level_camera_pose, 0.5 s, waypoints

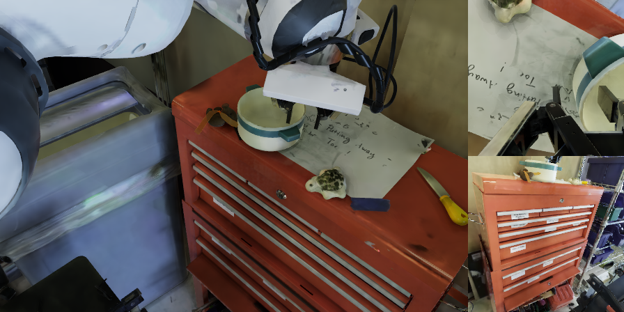R 123 482 588, 1 98 20, -97 -4 26, 43. Camera 532, 0 70 72, 100 0 0
R531621397501598520403496526043

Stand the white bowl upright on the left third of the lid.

R531621397502598521403497525000
